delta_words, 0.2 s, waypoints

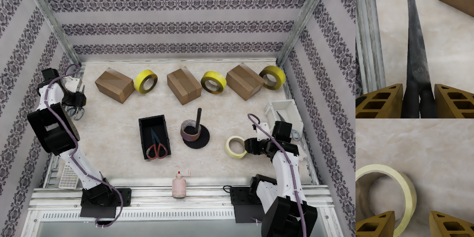R 309 887 376, -21 84 49, 97 14 18, 31. L -476 863 583, 2 92 40, 100 1 -7, 29. Camera 961, -1 87 49, 100 1 0

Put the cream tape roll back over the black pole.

R left 6 down 12 away 10 tipaway 0 close 1 L right 22 up 35 away 10 tipnear 2 ccw 10 tipright 1 close 29
